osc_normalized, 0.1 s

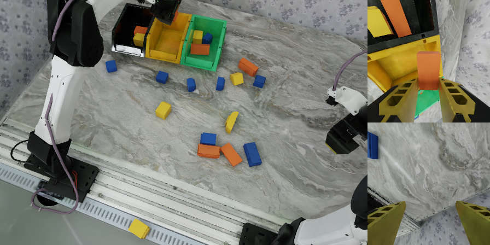R 297 -373 129, 0 0 -100, 82 -58 0, 92. L 550 184 120, 42 -2 -91, 90 -11 42, 31. Camera -73 -84 704, 41 15 -90, 34 -94 0

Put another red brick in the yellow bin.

[0.000, 0.000, 0.000, 0.000, 0.000, 0.000, -1.00, 0.006, -0.002, -0.080, 0.006, 0.009, 0.007, 0.59]
